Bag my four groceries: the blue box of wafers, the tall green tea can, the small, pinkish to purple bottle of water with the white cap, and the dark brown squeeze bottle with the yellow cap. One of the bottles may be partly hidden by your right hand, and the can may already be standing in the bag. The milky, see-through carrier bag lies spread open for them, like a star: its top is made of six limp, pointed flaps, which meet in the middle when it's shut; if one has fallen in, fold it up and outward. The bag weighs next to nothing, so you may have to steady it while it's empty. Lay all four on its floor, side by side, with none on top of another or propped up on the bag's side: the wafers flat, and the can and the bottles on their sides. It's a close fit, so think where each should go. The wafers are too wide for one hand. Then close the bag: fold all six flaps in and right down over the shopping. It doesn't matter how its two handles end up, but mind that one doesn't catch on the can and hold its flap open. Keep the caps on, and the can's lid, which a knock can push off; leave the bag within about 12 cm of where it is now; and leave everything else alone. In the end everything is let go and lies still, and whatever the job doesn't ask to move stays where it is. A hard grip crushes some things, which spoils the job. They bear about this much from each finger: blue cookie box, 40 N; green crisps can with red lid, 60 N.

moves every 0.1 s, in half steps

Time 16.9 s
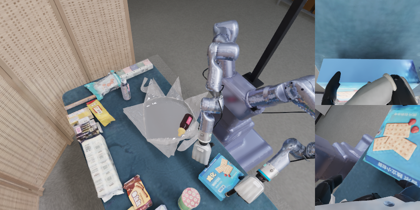C555 R567728333574564522478554419087e560619395 L587736296464583542424500435089e653638298

R446418539499536502500 L388416526500540500500
R439436561499534502500 L384434551502538501500
R437448569497532501500 L385446564501534503500
R437458576497532501500 L387456577502532501500
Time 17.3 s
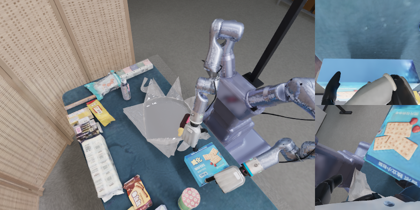C555 R555716347577564504459554427087e559602404 L565724306476583550410500457089e638626295

R434460574496532502500 L385456579502532501500
R434462577497530501500 L388460582502530501500
R433464576497528501500 L391462585501528503500
R434474581497524501500 L399474594503522502500
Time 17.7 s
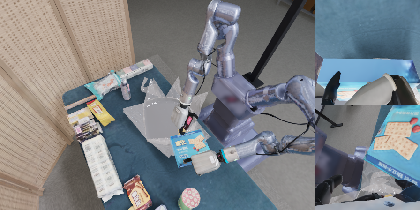C555 R542709365576564488445554437087e555592415 L543717322487584553403500476089e620622297

R436482589496518502500 L408482603502518501500
R441498600496510502500 L428496613502508501500
R445510605 L441506619
R456524610498498499500 L459524623504496500500
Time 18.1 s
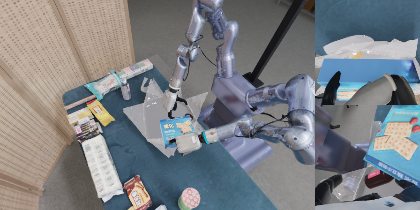C555 R530711387575564484441554440087e544590431 L530718345490583554402500481089e598628305

R460532607498494499500 L466532620502494501500
R460544596497506501500 L451544609502506501500
R461552587497518501500 L434550600502516501500
R465554570497524501500 L426554586502526501500
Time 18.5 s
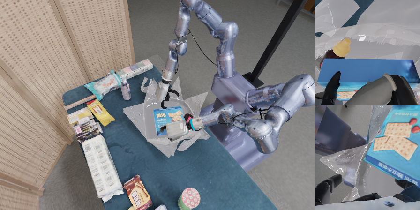C555 R522720407574564478437554444087e532597447 L519728365492583555401500487089e583641318

R469556559497528501500 L426554578503530499500
R477544540499522502500 L442542558500526500500
R488534530500516500500 L460530548501520498500
R492516512499508502500 L480512528503510499500
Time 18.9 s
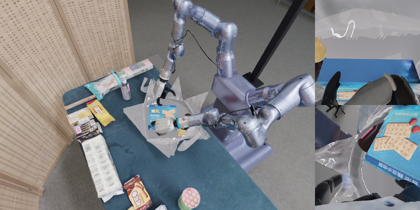C555 R518729416569564467429554454087e526603450 L508736375501584555400500502089e579646324

R499504502 L495500516
R499498497 L499498509
R500498496 L499498509
R500498496 L500498507
R500498496 L500498507
R500498496 L500498507
R500498496 L500498507
R499498494 L500498507
R499498494 L500498507
R500498496 L499498509
R499498497 L499498509
L499496509
R499516497 L499514509
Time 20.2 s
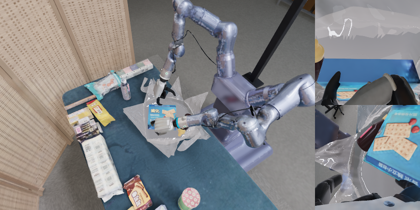C555 R518730416569564466428553455087e526605450 L507737375501583555400499503089e579648325

R500534496 L499532509
R503542495 L503544507
R502542494 L503544507
R502536494 L501536506
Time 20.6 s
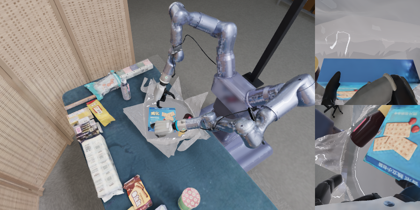C555 R518738417569564467428553455087e522612448 L508745376501583555400499503089e580654327

R500528493 L501528506
R500516493 L501518506
R500508493 L502512504
R501502491 L500504496
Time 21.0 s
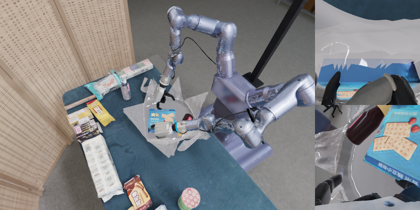C555 R517741416569564467428553455088e521616447 L508749376501583556400499503089e581657327

R501500491 L501500487
R502500494 L500468486
L500438486
R500500481 L496414481503494502500
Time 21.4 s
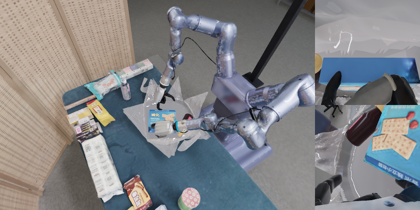C555 R518741415569564466428553455088e521616446 L508741374502583556400500504089e581651323

R501500465 L495408471507488504500
R501498458 L492404457512476508500
R503500459 L491402447517470511500
R504502464 L492418442515470510500
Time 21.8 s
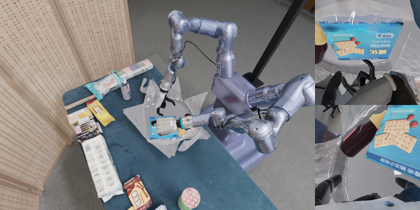C555 R518741405569564466428552453088e522616439 L508721368490576564401495490089e584640316

R503504469 L492434445511474509500
R501502487 L496464466506484506500
L496490476502492501500
R501502510 L496500483
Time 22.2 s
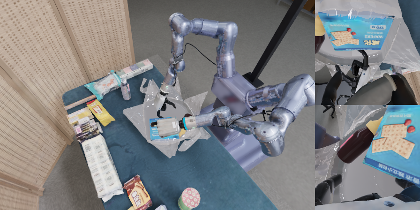C555 R518741402569564466428552453088e523616435 L508715365483573567402492483089e587638313

R501502510 L496500483
R501502510 L495500482
R500502507 L495500482497494501500
R500502504 L497500486
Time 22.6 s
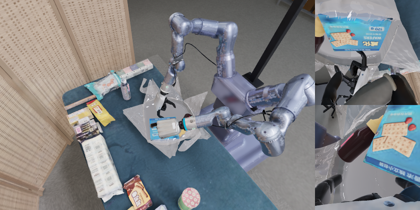C555 R518741402569564467429553454088e523616435 L507715363481573566402492481089e587637313

L499500494
hold
hold
hold
R500468514 L523500472505492503500
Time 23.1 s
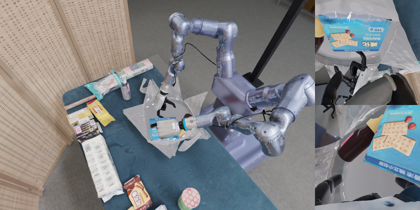C555 R518740403569564467429553454088e524614437 L508715362480572566402492480089e588638312

R500436526 L546502446510484506500
R481414547492508505500 L572504413513474509500
R465404566483518508500 L585500400516468512500
R445402581478528512500 L593502389517464514500
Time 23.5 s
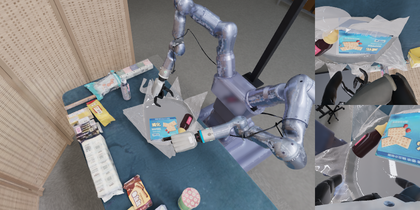C555 R512723414563564455422546457088e529602456 L523715345463563568409489461089e605645302

R438404582474530514500 L593502391519466515500
R427414588473532516500 L595502390517468514500
R422424592474532519500 L595502392519468512500
R407444597474532522500 L591504392519466512500
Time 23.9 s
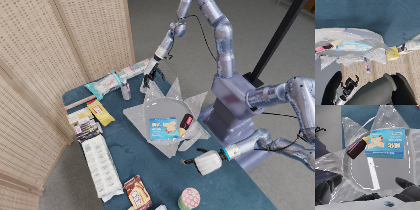C555 R497706433541558429409530472088e541598483 L542716323441547565423488438089e631648296

R398460596474530522500 L589508391516466512500
R392482595475530520500 L579514384516466512500
R390498593475530520500 L568518382516466512500
R388510590474532519500 L545530382517466511500
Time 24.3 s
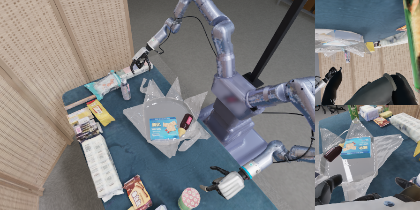C555 R474703453514545412401513491088e543609494 L557719299421532553442492419089e646649297

R388516585474532519500 L526536381519466512500
R401552555478528516500 L504544386519468512500
R415584529480524516500 L490552389517468511500
R446604492482518510500 L464538437512480508500
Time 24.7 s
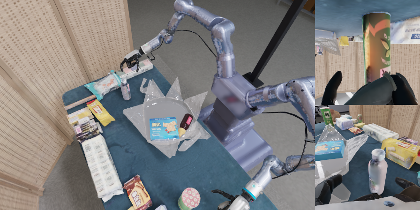C555 R456716463492531405400503509088e538633498 L557728276409519536463499407089e646656299

R465610473488512507500 L445524482505490503500
R477590466492508505500 L460510503
R481568471494506506500 L487502501
R485530486497504505500 L500500496
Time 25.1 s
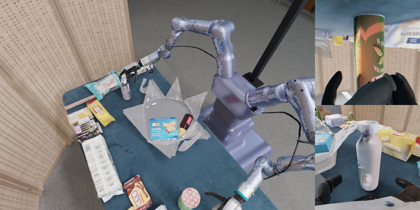C555 R452734458486527405401501515088e536653494 L551730275408518534465500406089e641659300

R495508492
R494494498
R496494495
R496494495
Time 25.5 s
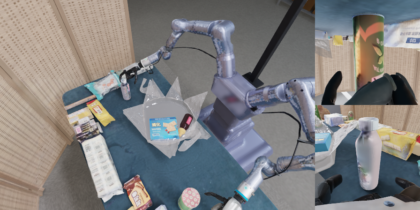C555 R451734458486527405401500515088e536655494 L551730275408518534465500406089e641659300

R498496496
hold
hold
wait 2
R496506473500500500479 L481504507
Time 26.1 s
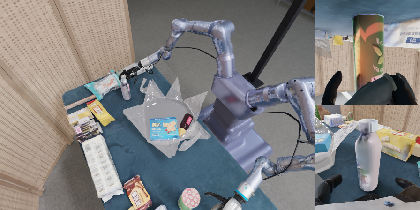C555 R451734457485527405401499515085e535655493 L550730275408518534466500406089e641660300

R491514447500500500479 L463508514
R493518436497500498491 L450508523
R495518445 L449508520
R497510472 L457506515
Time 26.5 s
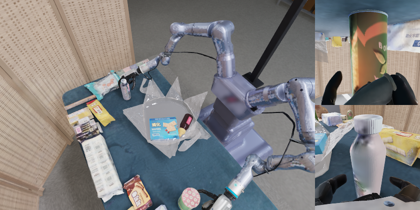C555 R449737446486527405401500515072e533658489 L541732279408518534465500406089e635663301

R499502490 L465506513
L481504507
L493500503
hold
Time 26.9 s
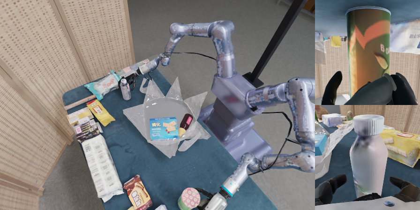C555 R449737446486526405401500515072e533658489 L538732280408518534465500406089e632665302

hold
R499500502500500500460 L502500501500500500460
R500500500500500500460 L502500501500500500460
R500502500500500500460 L500500500500500500460
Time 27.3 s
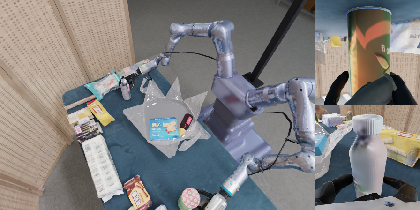C555 R449737446486526405401500515048e533658489 L538732280408518534465500406068e632665302

R500500500500500500460 L500500500502500501460
R500500500500500500460 L500500500502500501460
L500500500500500500460
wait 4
R504468498506494506490 L499470502494504501490
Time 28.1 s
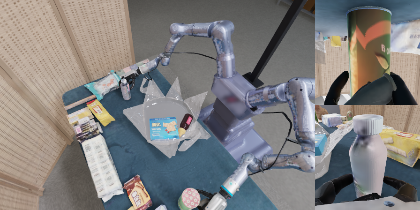C555 R450737446487527405401500514048e533656490 L538731280408518535465500406068e632664301

R507434497511488512490 L498440503492510502490
R508394495516482520490 L492424512483518504490
R512376493521476523490 L489426524476522504490
R530392483528466530490 L487448539471528505490
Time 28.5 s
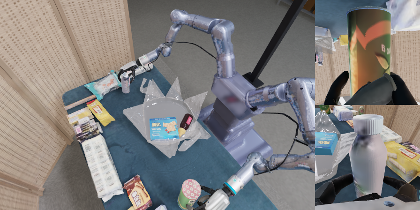C555 R453717444497540409401485497048e533641494 L536718284413521544453487413068e634657298

R547418478537456538490 L484464544468530506490
R562454473541452540490 L483480549469532504490
R563470472540454542490 L480482549468532506490
R570488469540454542490 L481486547466532504490
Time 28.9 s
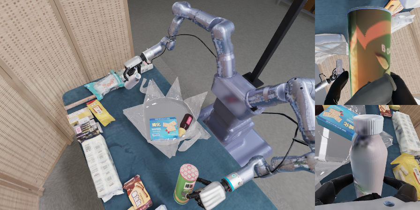C555 R465709439509568427417465457048e535633497 L533714293423531556436467431068e633656298

R570496469540452542490 L481488552468534506490
R571502467539452539490 L481488552468534506490
R571502467541452540490 L482488555468532506490
R573504464539452539490 L480486554468532506490
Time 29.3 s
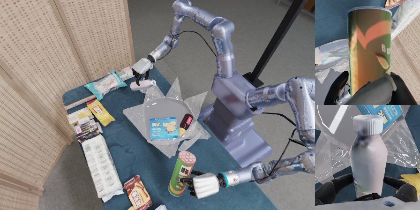C555 R480711433506590456450465421048e535630497 L529712303436543564424452457068e628656298

R578510464537454538490 L481488552469534504490
R585522467536456537490 L481488552469534504490
R592530468535456534490 L482488550468532506490
R596544473532460528490 L481488552468532506490
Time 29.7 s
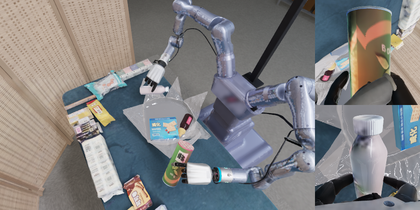C555 R497717428489598483487482403048e536628496 L525710314451556566419443487068e622653298

R596554476529466526490 L482486550466532504490
R591564480524472522490 L482486550466534504490
R587566482521476516490 L482486550468534506490
R554564490512486508490 L485490542473528504490
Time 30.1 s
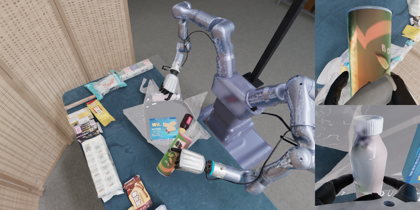C555 R514730424475597497508500400048e536635497 L522707324464570562421442519068e615649298

R525560495 L487490535478522505490
R502534501 L494494517489512502490
R499508497 L498498506
R499496494
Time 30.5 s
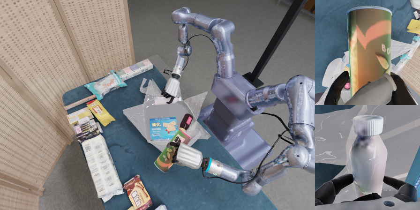C555 R516737424475597498509501400048e536641497 L520707327467574559424442529068e612647299

R500496496
R498496496
R498494496
R499496497
R499496497
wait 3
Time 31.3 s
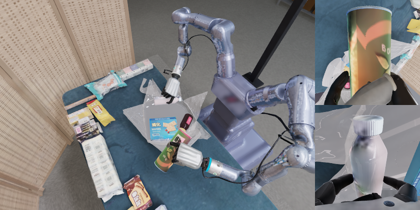C555 R515736424475597498509500400048e536642497 L520707327467573559424442529068e612647299

hold
R498520499501500503490
R498540496501502503490
R498546499
R496542502
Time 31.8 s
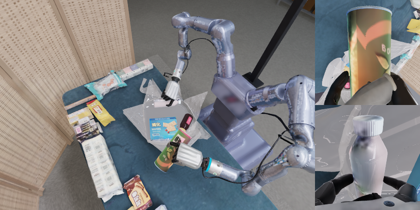C555 R515743423473596498509500400048e536648497 L520707327467573559424442529068e612647299

R498536506
R501530506
R502518504
R502510504
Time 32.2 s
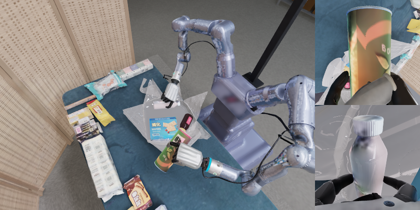C555 R514746423473596497509499400048e537652496 L520707327467573559424442529068e612647299

R503508507
R503506507
R503506507
R503506507
R502506504
R502506504
R502506504
R502504504
R502504504
R501504503
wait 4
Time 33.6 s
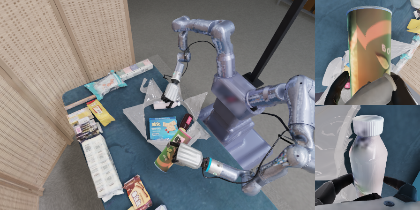C555 R515747423473596498508500400048e537653496 L520707327467573559424442529068e612647299

R500500500499500502517
R500500500499500502517
R500498500500500500513
R499500502500502500505
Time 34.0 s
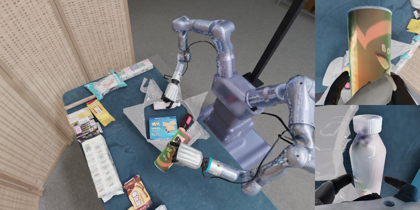C555 R515747423473596497508499400054e537653496 L520707327467573559424442529068e612647299

hold
hold
hold
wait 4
R499478502 L494500527489510502490
